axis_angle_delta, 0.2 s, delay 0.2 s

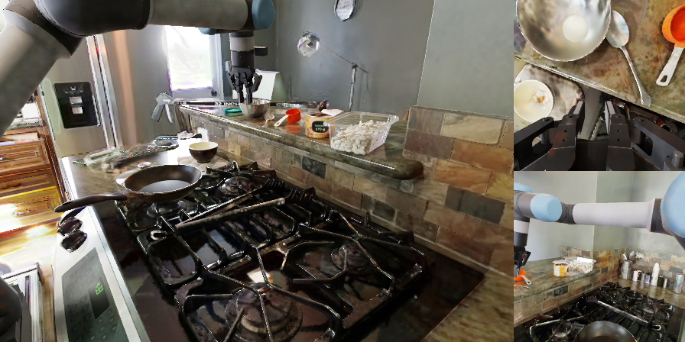R 744 352 260, 10 11 -99, 37 -93 -7, 25. Camera 172 -536 392, 53 77 -35, 82 -57 -1

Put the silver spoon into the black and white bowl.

position: 6.3 -3.7 0.6; rotation: -0.17 -0.06 0.98 22.2; gripper: 2.3
